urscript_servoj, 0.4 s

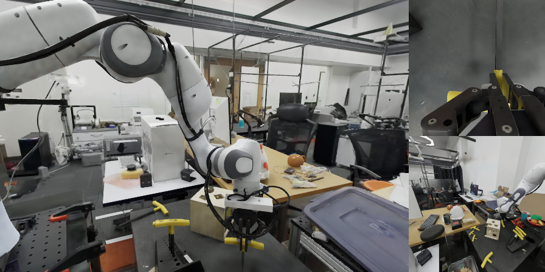R joints -9 64 -4 -85 -16 139 -39, 607 -167 60, -20 -19 -96, -65 76 -1, 11. Camera 183 -544 547, 57 80 -21, 82 -58 0
servoj([-0.1569, 1.1145, -0.0646, -1.4881, -0.2846, 2.4279, -0.6891])
rq_move(222)

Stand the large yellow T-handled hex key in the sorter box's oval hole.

servoj([-0.1434, 0.7718, -0.0388, -1.6966, -0.2713, 2.2704, -0.7147])
rq_move(254)
